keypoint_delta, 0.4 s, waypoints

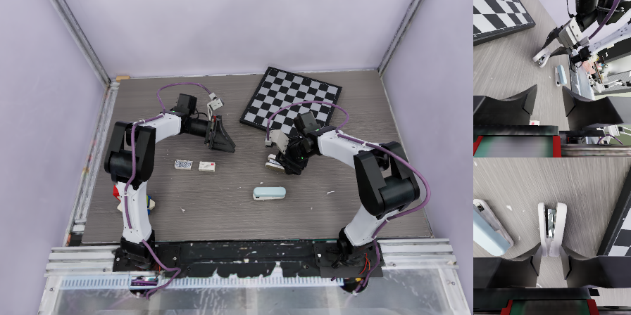R 145 924 474, -46 87 16, 33 0 94, 39. L -49 849 517, 97 19 -15, 3 -71 -70, 55. Camera 948, -4 87 48, 100 4 0

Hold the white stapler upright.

R491455495516505549501482529 L546504492501497497501503504
